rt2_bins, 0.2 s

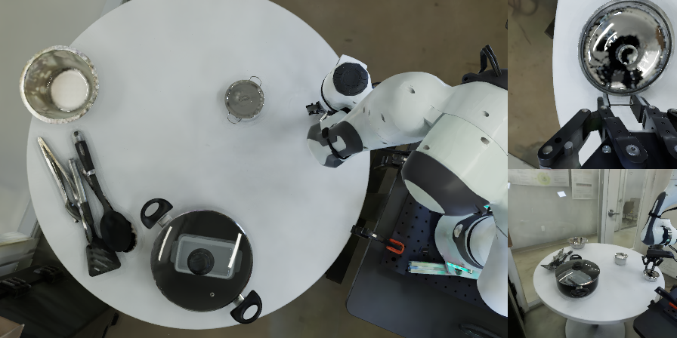R 404 -185 33, 0 0 -100, 75 66 0, 33. Camera 486 94 1393, 3 -4 -100, -93 -38 -1

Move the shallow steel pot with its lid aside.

0 128 128 128 128 128 128 255
